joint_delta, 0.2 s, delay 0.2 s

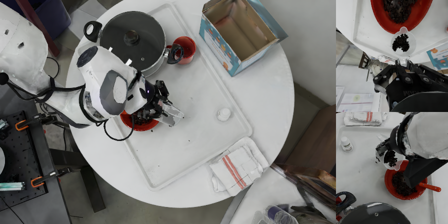R joints 44 43 -51 -125 -61 182 115, 626 -61 178, 46 -43 -78, 69 73 1, 26. Camera 553 -243 1102, 7 19 -98, 93 -37 0

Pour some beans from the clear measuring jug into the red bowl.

R491484509494513489467474
